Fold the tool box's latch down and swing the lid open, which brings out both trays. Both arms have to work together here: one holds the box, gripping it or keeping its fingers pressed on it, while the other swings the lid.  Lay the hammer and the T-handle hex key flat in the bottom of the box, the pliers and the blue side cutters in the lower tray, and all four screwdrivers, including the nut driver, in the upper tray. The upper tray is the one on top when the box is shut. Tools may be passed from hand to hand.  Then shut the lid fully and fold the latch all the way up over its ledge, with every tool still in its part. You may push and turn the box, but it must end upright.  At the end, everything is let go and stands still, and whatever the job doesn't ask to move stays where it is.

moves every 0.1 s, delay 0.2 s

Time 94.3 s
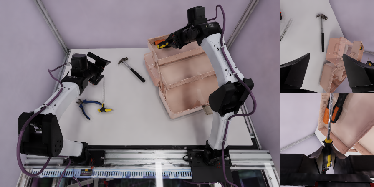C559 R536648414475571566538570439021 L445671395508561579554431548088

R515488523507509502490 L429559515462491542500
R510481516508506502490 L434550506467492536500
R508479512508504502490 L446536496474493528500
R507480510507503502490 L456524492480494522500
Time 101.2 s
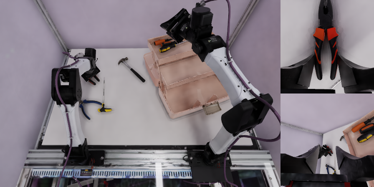C559 R525617402459522588565575512059 L413713409457582538567500574058

R488538422544470461510 L535409489520498475490
R485554429542470462500 L553405479524497462490
R477561435542466464500 L570410465521497451490
R471564437543463466500 L581418457517498444490
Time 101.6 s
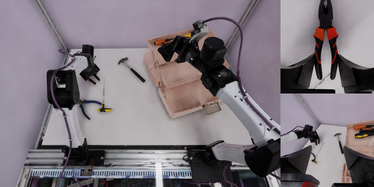C559 R524622374440507579575537554087 L419702403468586539567492573058

R461554442545460472500 L586425454512500441490
R454545446547458477500 L590428451507502439490
R452527456544460485500 L590426449503505439490
R453515465540464490500 L590421447500507439490
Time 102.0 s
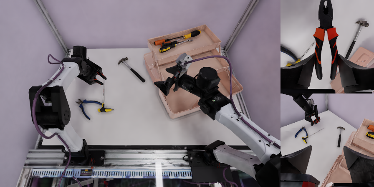C559 R515645353415507552551488585087 L440684385512587548549453573058

R463507476532472495500 L591417442496512440490
R473506481524478497500 L591413437493516440490
R485504486516486499500 L586411435488520443490
R491505489510491499500 L579411431485523445490
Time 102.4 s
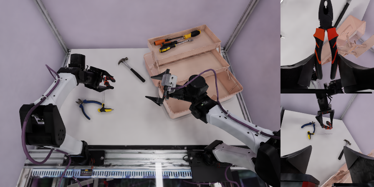C559 R503648346404502527524459588087 L462672368554574540524441577058

R495507492506494499500 L566415437484524452490
R496510493503495499500 L554421440484524458490
R497511494502496498500 L538431453489520467490
R497513495501496498500 L526440463493517473490
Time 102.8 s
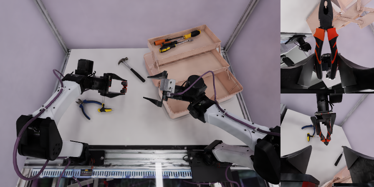C559 R502646345402500522520452585087 L482658351584552517514449585058

R498513496500497498500 L515450474497512480490
R498510497 L509457481501510484490
R499505498 L506461485503508487490
L505464486505508488490
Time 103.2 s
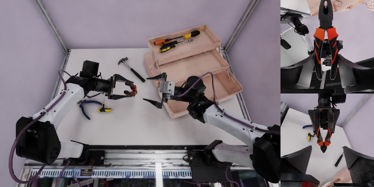C559 R501649344402501520517451585087 L488652346591542507514456589058

L505465486505508488490
L505465485506508488490
L505467486505508489490
L503473488504507491490
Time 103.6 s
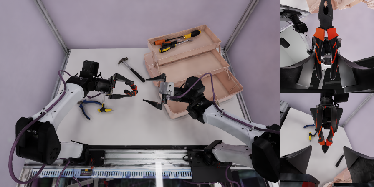C559 R501649343402501519516450585087 L488651346592540506513456589058

L502483492501505494490
L501490497500503496490
L501493500
L501495501
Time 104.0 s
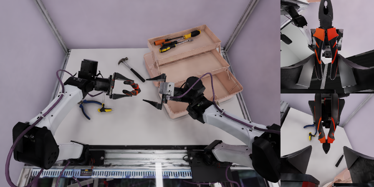C559 R501649343402501519516450585087 L489644342595532502514452586058

L500497502
L500500502
L500502502
L500503502
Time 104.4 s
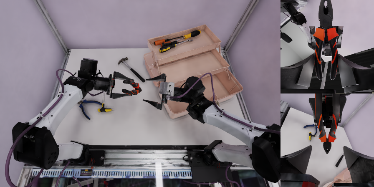C559 R501649343402501519516450585087 L489642342595530501514451586058

L500503501
L500503501
L500503501
L500503501
L500503501
L500503501
R494500501 L500503501
R488499503 L500503501
R479499504 L500503501
R473497509500502499500 L500503501
R472489512502502501500 L500503501
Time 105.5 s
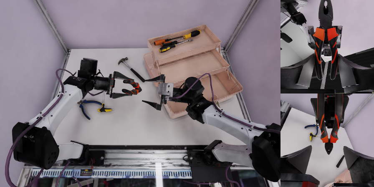C559 R499651342402502517514451586087 L489642342595530501514451586058

R473482513504503502500 L500503501
R479482513504503503500 L500503501
R481484512504503503500 L500503501
R487483510504503503500 L500503501
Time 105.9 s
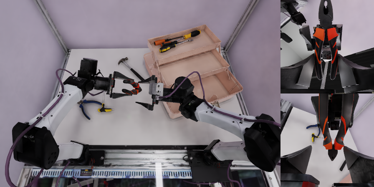C559 R491654343402505517512454588087 L489642342595530501514451586058

R491482509505502503500 L500502501
R495480508505502504500
R496480508505501504500
R496481507505501503460
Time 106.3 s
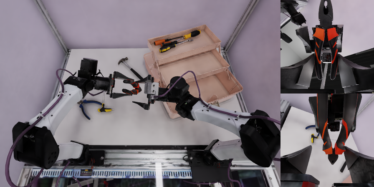C559 R489654344402506518513454588087 L489643342595531502514451586058

R496481507505501503460
R496484506504501503460
R495490497502497502460
R495490497502497502460
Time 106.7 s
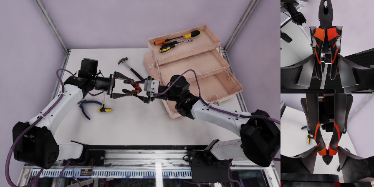C559 R489652347403505522517452586055 L489643342595531501515451586058

R496490497502497502460
R496490496502497503490
R496490496502497503490
R496490496502498503490
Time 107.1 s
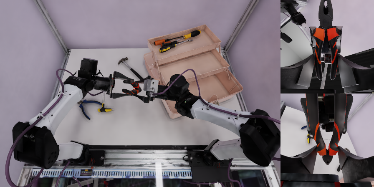C559 R489652347402505522517452586055 L489643342595531502514451586058

R497490496503498503490
R497490496503498503490
R497490496503498503490
R497490496502498503490
R497491497502498502490
R497491497502498502490
R497491497502498502490
R497491497502498502490
R497491497502498502490
R497491497502498502490
R497491497502498502490 L500501500500500500525
R497491497502498502490 L500501500500500500525
R497491497502498502490 L500501500500500500523
R502494503 L500502499
R507499509501504501490 L500503499
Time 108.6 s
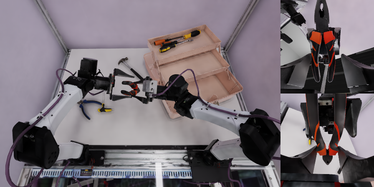C559 R486651344402504517513451586055 L489642343595530502514449585081

R508501510500505500490 L499503499
R507502508500504500490 L499503499
R516503506499504499490 L489500499
R524504502499504499490 L479496498
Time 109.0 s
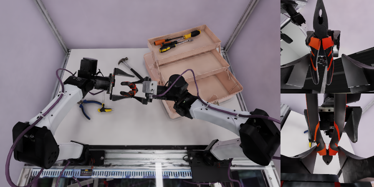C559 R486649344401502516513450586055 L489642343595530502514449585082

R531504500487505499490 L462496502500498504500
R534507497476505499490 L450495505504497506500
R533510502459509499490 L445516512509494517500
R531517507447513498490 L445537513512492526500
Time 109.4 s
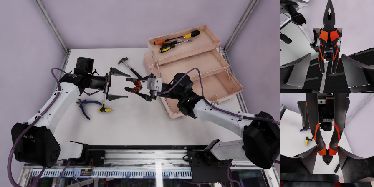C559 R493646347402500522520453586055 L481640345594533507512449585082

R532520516439520499490 L439556515513491538500
R535515522437526500490 L431566520513491546500
R543511527439533502490 L421570522510493552500
R548512529440538502490 L416572521505495554500
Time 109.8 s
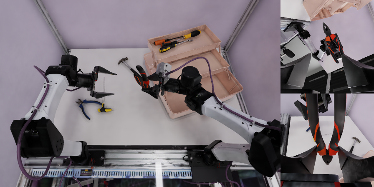C559 R501647352406511532531490595055 L467649350584550519515444581082

R554515530443542503490 L411571516498498554500
R557518529445545503490 L407570513492499552500
R561523529447548504490 L406567509486501548500
R565527529448550504490 L406565505481502545500
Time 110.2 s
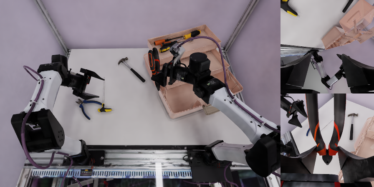C559 R517644365424530558565538566055 L442670359547584527535453581082

R569529527451553504490 L416557500480503538500
R572528525454554505490 L425549495480503532500
R575527523458556505490 L442534492484503524500
R577527522460557505490 L455522493487503519500
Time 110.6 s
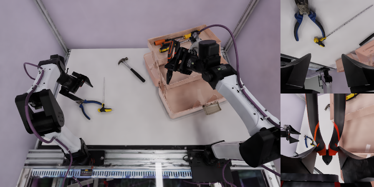C559 R534646376450550570580557516055 L422688362519597513546479587082

R579530523463559505490 L469510494492502513500
R579533523465560505490 L479503495495502509500
R575539523469559506490 L485500493496502506500
R572543522472557506490 L487500494497501505500
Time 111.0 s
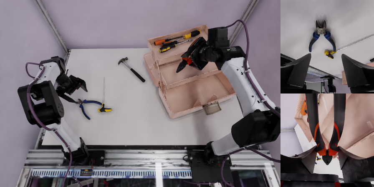C559 R559649390488572568564558450055 L412695361505600503549495587082

R560543518477550505490 L488500494497501504500
R549541514481543504490 L488499494497501504500
R535533505485532502490 L490499495497501503500
R525525497487524501490 L494499496497501502500
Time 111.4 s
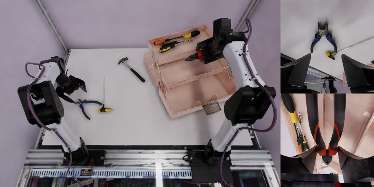C559 R578659403513583553526549417055 L410695361502600502549497587082

R516516489489515499490 L498501496
R512511485490510498490 L501502496
R509511482491506497490 L502501497
R507512482490504497490 L502501499
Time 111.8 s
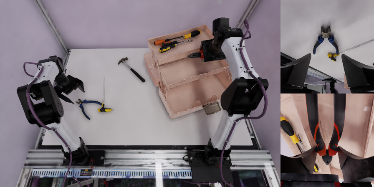C559 R582662406519586548510547412055 L408695361500600501550499586082

R507513482490503497490
R507513482490503497490
R506512483491502497490
R505510486492502498490
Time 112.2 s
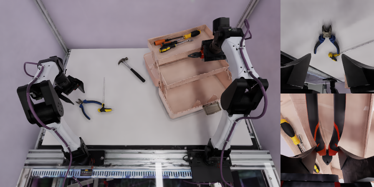C559 R583663405521586546508546411055 L408695360500600500550500586082

R503508490494501499490
R501506493496500499490
R500503497
hold
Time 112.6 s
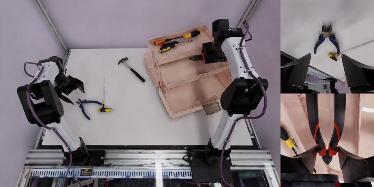C559 R584665402523589540508539408055 L408695360500600500550500586082

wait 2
R496500501500499505490 L501507500
R493500501500498509490 L501515500
R490507503498498513490 L501528499500501500500
R487515504496497515490 L501539499
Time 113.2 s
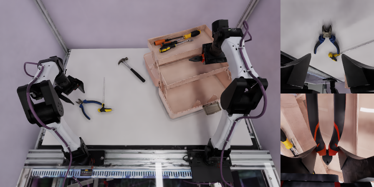C559 R584665402523589540507539408055 L408696360500600500550500586082

R487525506493497513490 L500539501
R487533505491497510490 L499535505
R489531503492498507490 L499528508504501501500
R491527502493498506490 L499525508504501501500
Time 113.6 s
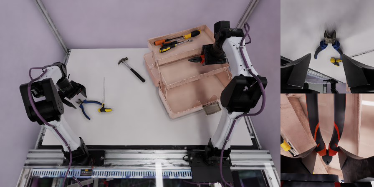C559 R583672403514593535505534406055 L409707358501600496550503586082

R492519500495499505490 L499520506503501501500
R492515500496499505490 L500517504503500501500
R492514500496499505490 L500514503
R492513500496499505490 L501512503
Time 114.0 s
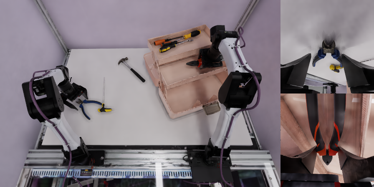C559 R583679404513595529505528404055 L409712359501600498551501586082

R492510499497499504490 L501510502
R493505499498499504490 L501507502
R493502499499499504490 L501506501
R493501499499499504490 L501504500
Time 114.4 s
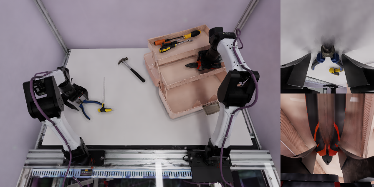C559 R583682404513596526504526404055 L408714360500600499551501586082

R493501499499499504514 L502504500
R493501499499499504509 L502504500
R493502499499499504508 L502503500
R494504498498499503500 L501502500
